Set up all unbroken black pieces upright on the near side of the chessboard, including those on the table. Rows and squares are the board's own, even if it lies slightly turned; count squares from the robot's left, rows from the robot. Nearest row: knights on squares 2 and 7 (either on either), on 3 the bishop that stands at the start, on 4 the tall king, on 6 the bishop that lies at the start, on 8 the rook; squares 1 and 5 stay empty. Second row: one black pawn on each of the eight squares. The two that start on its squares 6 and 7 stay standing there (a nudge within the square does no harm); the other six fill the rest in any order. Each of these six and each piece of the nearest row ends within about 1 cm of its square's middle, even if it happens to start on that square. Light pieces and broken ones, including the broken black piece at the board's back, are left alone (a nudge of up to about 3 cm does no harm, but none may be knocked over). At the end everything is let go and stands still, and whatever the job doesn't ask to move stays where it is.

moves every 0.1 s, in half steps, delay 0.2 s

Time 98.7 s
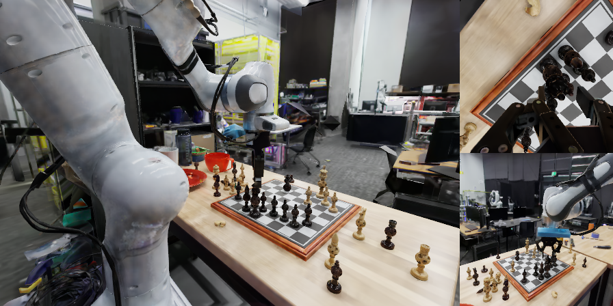C514 R522562411501600500505500600041e446451330

R533464405499464504500
R527484414500464506500
R525502414500462506500
R522510414500458506500
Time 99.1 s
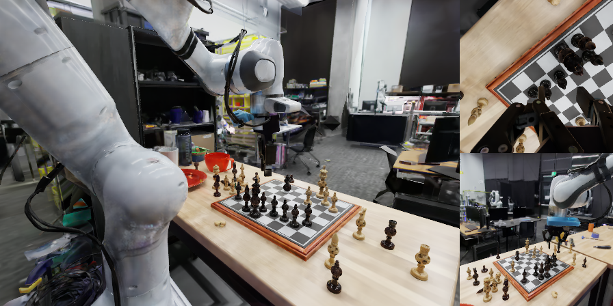C514 R528552402503600500494500600041e442452323

R519512420499460504500
R520512418499460504500
R525514417501458504500
R522512425503460503500
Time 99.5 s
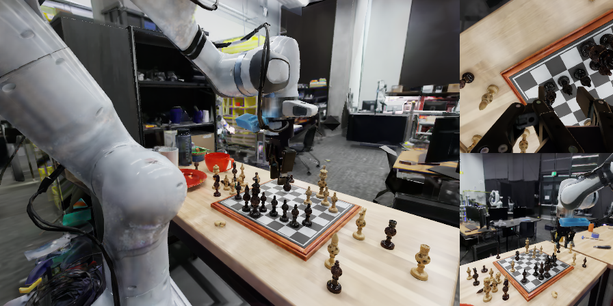C514 R533554390502600499477502597041e441453321

R526514421503460503500
R529514421504458501500
R527514431504460501500
R530516428504460501500
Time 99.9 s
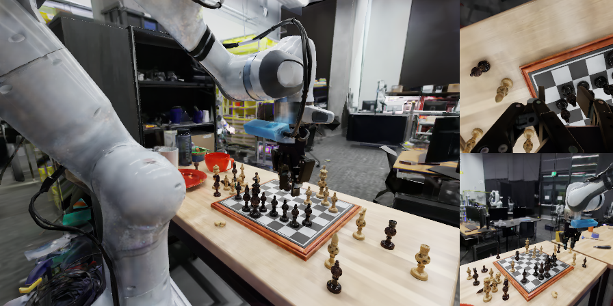C514 R538557378501600498460502592041e441453319

R533516425504458501500
R530516431504462501500
R534520427504460501500
R537524424503458500500
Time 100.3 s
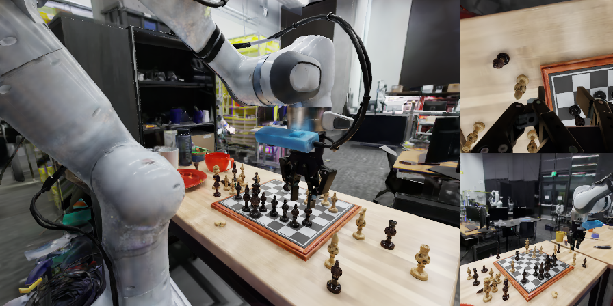C514 R543559367501600498444502583041e442454317

R536522431503462500500
R536528431501462501500
R534530435501464501500
R536530439501466501500
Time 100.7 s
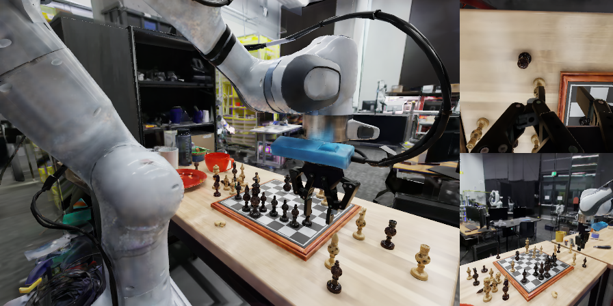C514 R548562356501600499431501572041e443454315

R530522454501472501500
R524524468501478501500
R519526479501484501500
R514528486499486501500
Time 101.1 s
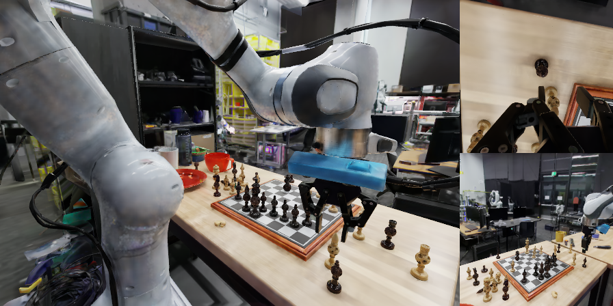C514 R551567348501600500422501562041e446453316

R513528490499488501500
R510526493501490501500
R509524494501490501500
R507522496503490500500
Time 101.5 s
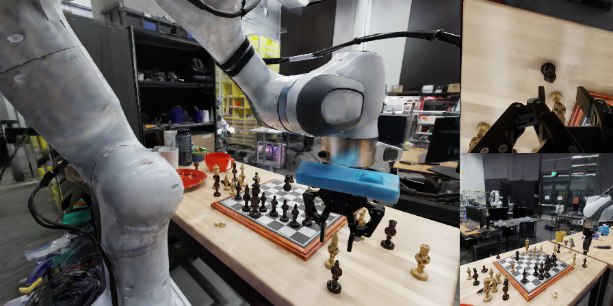C514 R553570346501600499419501559041e449453317

R504522499503490500500
R503520500503492500500
R503514500501492501500
R501508501501494501500
